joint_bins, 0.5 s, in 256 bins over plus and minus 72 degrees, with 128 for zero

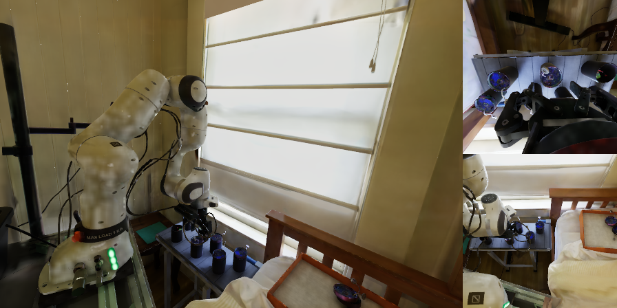R joints 18 37 -3 -149 -3 188 6, 369 110 -48, 2 1 -100, -25 97 1, 88. Camera -13 -613 556, 59 78 -22, 81 -58 7

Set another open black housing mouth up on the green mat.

137 132 129 150 131 110 135 254
